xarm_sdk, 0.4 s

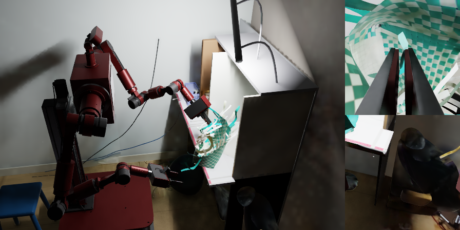R 389 -418 114, 92 0 -39, 11 -96 27, 92. L 634 -32 171, 55 -51 -66, 57 -35 74, 5. Camera 208 -1553 1291, 11 82 -56, 99 -14 0
right.set_servo_cartesian([389.1, -418.1, 114.0, 144.9, -61.9, 38.6])
right.set_gripper_position(846)
left.set_servo_cartesian([634.2, -32.1, 171.1, 131.7, 5.8, 52.4])
left.set_gripper_position(42)

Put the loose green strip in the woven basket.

right.set_servo_cartesian([389.2, -415.8, 115.4, 144.8, -62.0, 38.7])
left.set_servo_cartesian([636.6, -46.3, 154.5, 134.2, 8.0, 49.1])
left.set_gripper_position(0)
